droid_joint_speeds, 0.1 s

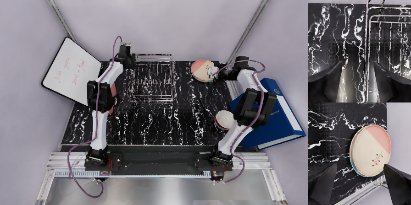R joints -17 111 90 -40 -45 -101, 487 -349 156, 54 58 -61, 79 -10 61, 86. L joints -13 136 122 -26 -11 -8, 617 201 123, 78 3 -63, 2 -100 -2, 57. Camera -120 11 854, 51 1 -86, 0 -100 -1

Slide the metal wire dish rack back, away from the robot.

[0.00, 0.00, 0.00, 0.00, 0.00, 0.00, 0.00, -0.01, -0.13, 0.07, -0.19, 0.00, 0.00, 0.31]
